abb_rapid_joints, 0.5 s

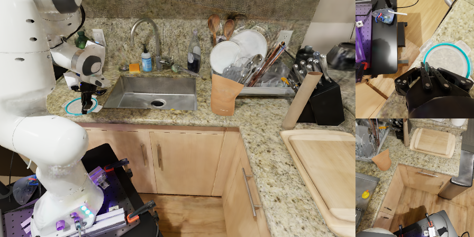R joints 33 14 30 -136 23 137 47, 140 439 177, -42 3 -91, 6 100 1, 11. Camera 83 -461 764, 45 63 -64, 82 -58 0
MoveAbsJ [32.6,14.3,30.4,-136.3,22.6,136.8,46.7], vmax, fine, tool0;
g_MoveTo 10.7;

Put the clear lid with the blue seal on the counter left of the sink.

MoveAbsJ [32.7,16.4,30.3,-134.0,21.4,136.0,48.9], vmax, fine, tool0;
g_MoveTo 0.0;
